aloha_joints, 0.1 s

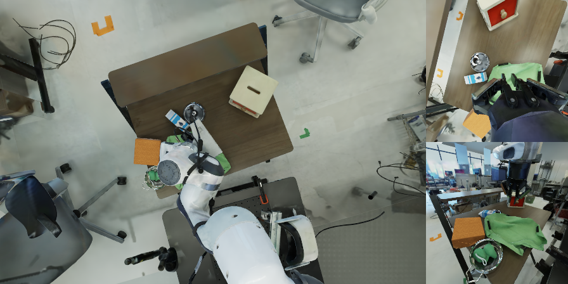R joints -4 22 16 -127 -50 150 -59, 569 89 130, 23 -25 -94, -91 -41 -11, 24. Camera 501 54 1126, 6 -2 -100, -22 -98 0
[-0.071, 0.384, 0.272, -2.220, -0.874, 2.617, -1.035, 0.27]

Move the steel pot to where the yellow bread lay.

[-0.077, 0.321, 0.338, -2.278, -0.721, 2.558, -1.045, 0.27]
